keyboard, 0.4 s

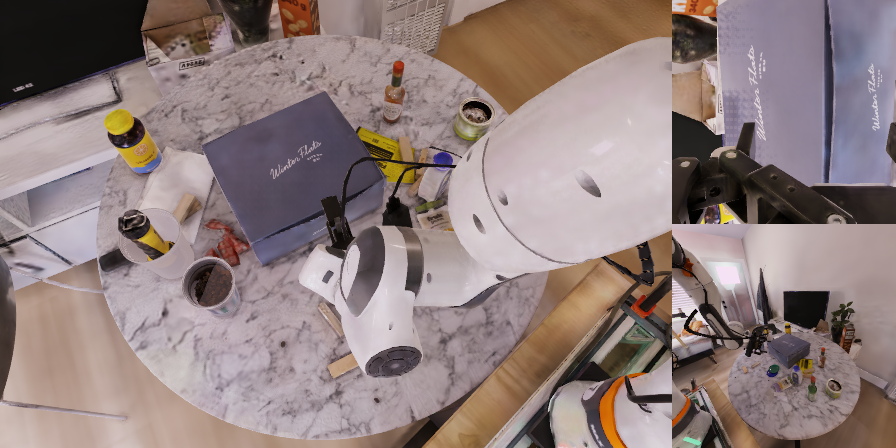R -12 709 363, -21 52 83, 23 85 -48, 88. Camera 884, -1 89 45, 100 1 0

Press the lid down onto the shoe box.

> f1 x1
